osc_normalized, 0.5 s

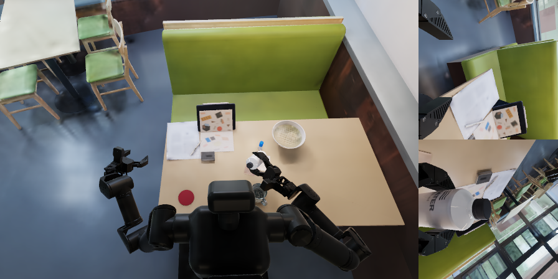R 410 -164 182, 77 58 -27, 52 -34 78, 66. L 481 464 139, 76 -29 -59, -36 -93 0, 108. Camera -171 49 1343, 52 1 -85, -2 -100 -2

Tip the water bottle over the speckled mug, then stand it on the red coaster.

[-0.226, -0.185, 0.004, -0.334, -0.434, 0.102, 0.52, 0.000, 0.000, 0.000, 0.000, 0.000, 0.000, -1.00]
